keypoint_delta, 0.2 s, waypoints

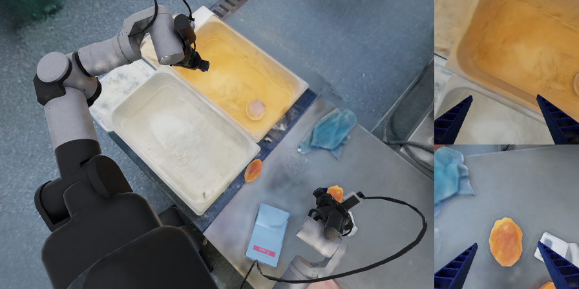R 445 889 49, 58 67 46, 62 0 -78, 95. L -101 723 511, 11 91 39, 96 0 -28, 103. Camera 958, 0 96 28, 100 0 0

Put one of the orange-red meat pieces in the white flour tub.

R502508503504499497497499505 L499500500504501499495501501
